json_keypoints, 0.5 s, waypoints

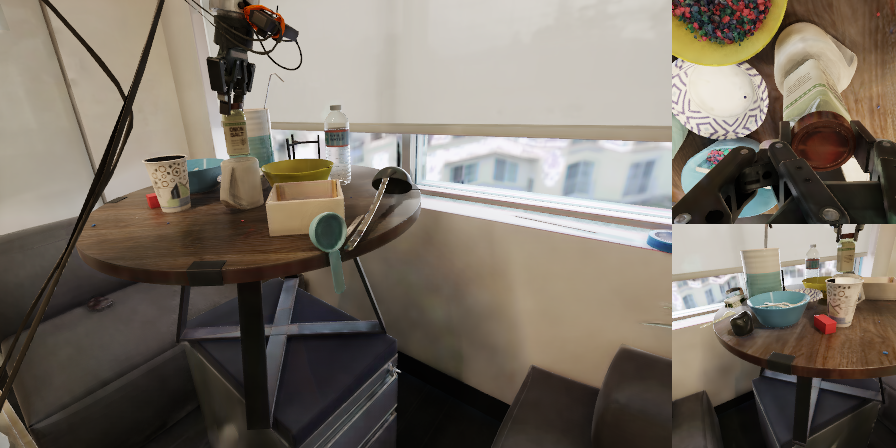R 557 16 206, -8 19 -98, -94 -34 1, 47. Camera 71 -588 231, 75 55 -36, 57 -82 -5
{"arm": {"points": [566.9, -6.8, 323.8, 588.7, 27.4, 206.0, 525.8, 5.0, 206.8]}}

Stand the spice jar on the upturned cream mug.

{"arm": {"points": [562.1, -10.6, 315.7, 566.3, 16.2, 198.1, 541.2, 7.2, 198.2]}}
